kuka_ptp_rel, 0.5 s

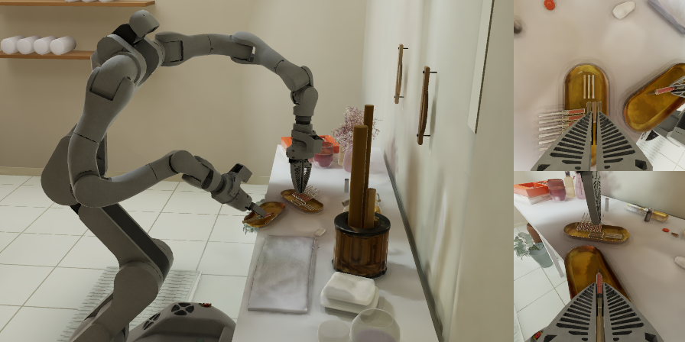R joints -73 -24 -23 -138 -3 -55 22, 383 33 24, 52 57 -64, 74 -67 1, 8. L joints -42 44 109 -89 -72 65 -25, 506 183 56, -2 -15 -99, -80 -58 11, 5. Camera 552 -1767 836, -10 93 -34, 99 10 0

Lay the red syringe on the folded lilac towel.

R: PTP_REL {A1 1.15, A2 -1.05, A3 2.60, A4 -4.33, A5 1.33, A6 -4.50, A7 3.10}
R: GRIP(2.7)
L: PTP_REL {A1 0.34, A2 -1.18, A3 -0.14, A4 1.13, A5 -0.20, A6 -0.06, A7 0.13}
L: GRIP(6.4)
